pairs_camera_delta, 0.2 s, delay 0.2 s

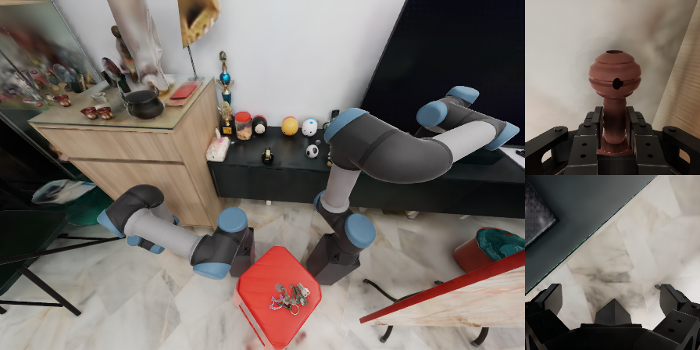R 687 -87 804, 0 66 75, 70 54 -47, 85. L -711 434 1246, 3 26 97, -19 -95 26, 20. Camera 1277, 1 -68 -73

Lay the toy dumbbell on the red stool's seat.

R: position x=+0 y=+0 z=+0 | L: position x=-2 y=-11 z=-16 rotation rx=+0.1 ry=-0.2 rz=+0.2 grip=-20
